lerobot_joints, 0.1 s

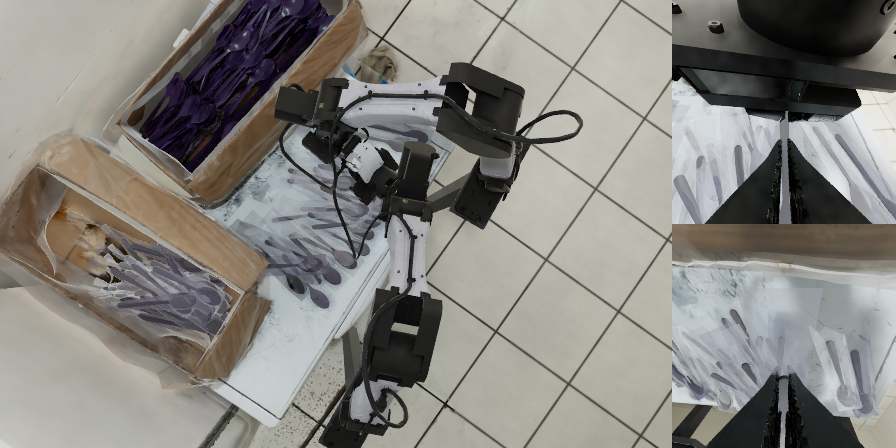R joints 16 109 69 -48 -8 26, 318 -153 72, -1 13 -99, -18 -98 -13, 10. L joints -71 126 77 -10 -45 -48, 271 -146 85, 79 -12 -61, -16 -99 -1, 8. Camera 202 21 1138, 2 -4 -100, -87 -50 0
{"right_j1.pos": 16.3, "right_j2.pos": 109.4, "right_j3.pos": 68.7, "right_j4.pos": -47.7, "right_j5.pos": -7.6, "right_j6.pos": 26.3, "right_grip.pos": 10, "left_j1.pos": -70.9, "left_j2.pos": 125.6, "left_j3.pos": 77.0, "left_j4.pos": -9.8, "left_j5.pos": -45.4, "left_j6.pos": -48.2, "left_grip.pos": 8}

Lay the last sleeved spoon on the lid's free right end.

{"right_j1.pos": 16.3, "right_j2.pos": 109.4, "right_j3.pos": 68.7, "right_j4.pos": -47.6, "right_j5.pos": -7.6, "right_j6.pos": 26.3, "right_grip.pos": 0, "left_j1.pos": -70.9, "left_j2.pos": 125.6, "left_j3.pos": 77.0, "left_j4.pos": -9.8, "left_j5.pos": -45.4, "left_j6.pos": -48.2, "left_grip.pos": 29}
